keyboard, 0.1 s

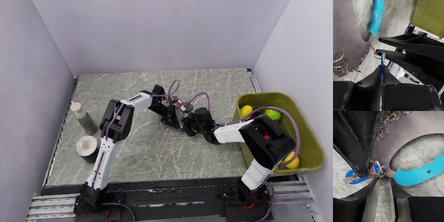R 85 849 478, -54 61 58, 74 2 67, 18. L 48 834 481, 84 46 -29, 47 -88 -4, 4. Camera 881, -1 82 57, 100 2 0

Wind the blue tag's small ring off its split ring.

R> s1 L> w1 x4
